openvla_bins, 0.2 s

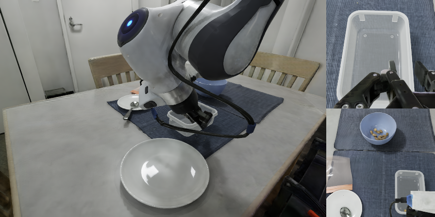R 105 41 530, 45 49 74, 66 38 -65, 36. Camera 323, 5 -88 -47

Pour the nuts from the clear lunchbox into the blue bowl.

130 99 118 129 128 128 139
